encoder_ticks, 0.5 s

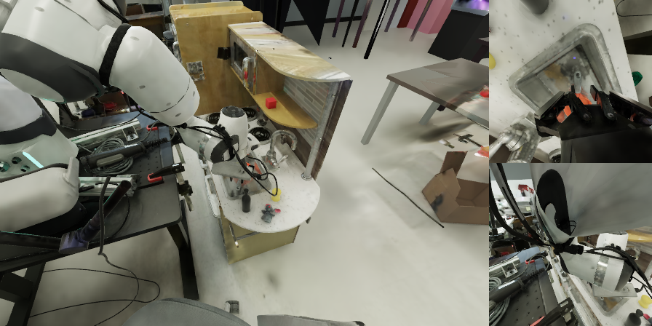R joints -39 73 27 -100 -66 157 -28, 556 -34 -18, 2 9 -100, -88 47 2, 43. Camera 431 -603 662, 19 68 -71, 96 -27 0
1602,2881,2359,907,1294,3835,1732,43

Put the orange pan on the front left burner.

1622,2927,2344,961,1285,3842,1727,43
